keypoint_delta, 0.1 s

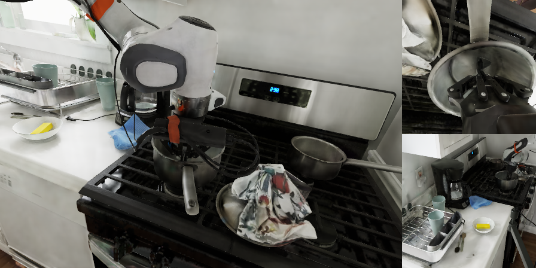R -12 336 474, -2 99 16, -100 -2 6, 6. Camera 408, 5 46 89, 99 -11 0

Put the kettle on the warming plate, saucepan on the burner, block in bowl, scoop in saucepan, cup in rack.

R504507498499499503508500502
